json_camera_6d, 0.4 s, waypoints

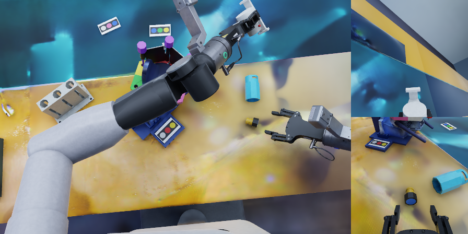R 289 19 810, -76 -19 62, 40 -89 23, 54. L 175 -240 679, 56 -62 55, 61 -14 -78, 42. Camera 854, -6 -25 -97
{"right": {"position": [0.289, 0.019, 0.810], "rotation": [-0.506, -0.423, -0.752, 0.402, -0.887, 0.228], "gripper": 0.054}, "left": {"position": [0.175, -0.240, 0.679], "rotation": [-0.561, -0.769, -0.305, 0.612, -0.138, -0.779], "gripper": 0.042}}

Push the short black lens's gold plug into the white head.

{"right": {"position": [0.296, 0.022, 0.818], "rotation": [-0.522, -0.360, -0.773, 0.285, -0.928, 0.240], "gripper": 0.055}, "left": {"position": [0.175, -0.240, 0.679], "rotation": [-0.563, -0.768, -0.303, 0.610, -0.139, -0.780], "gripper": 0.000}}
